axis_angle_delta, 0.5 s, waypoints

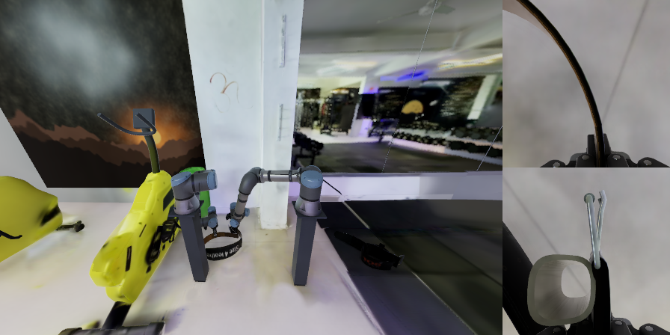R 362 154 113, 0 -1 -100, 84 -53 0, 9. L 307 350 106, 1 0 -100, 93 36 1, 8. Camera -751 -82 1202, 94 5 -34, 5 -100 -2

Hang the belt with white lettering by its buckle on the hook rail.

right position: 0.8 -0.8 3.9; rotation: 0.04 -0.71 -0.70 0.7; gripper: 0.0
left position: 0.8 -1.1 3.9; rotation: 0.01 1.00 -0.03 0.3; gripper: 0.0
